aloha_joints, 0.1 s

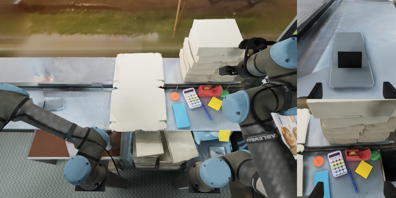R joints -74 -53 -111 -78 82 15, 372 -375 440, 51 -1 -86, -2 -100 0, 88. L joints -18 -145 -57 -118 65 161, 417 790 46, 17 -80 -57, -98 -20 0, 88. Camera -84 -30 1004, 50 3 -87, 1 -100 -2
[-0.320, -2.533, -0.987, -2.054, 1.140, 2.808, 1.00, -1.287, -0.933, -1.935, -1.357, 1.438, 0.262, 1.00]

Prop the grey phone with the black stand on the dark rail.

[-0.323, -2.532, -1.011, -2.026, 1.137, 2.806, 1.00, -1.287, -0.933, -1.935, -1.357, 1.438, 0.262, 1.00]
